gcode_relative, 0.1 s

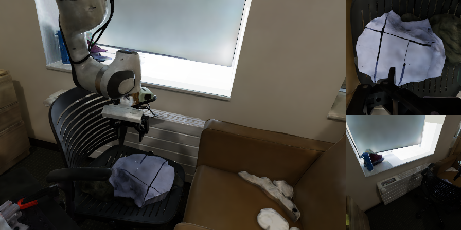R 514 155 -26, 3 2 -100, -48 88 0, 88. Camera 14 -416 502, 71 52 -48, 63 -77 8

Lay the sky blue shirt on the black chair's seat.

G91 G1 X0.3 Y0.1 Z-0.4 A0.0 B0.0 C0.0 S87.7
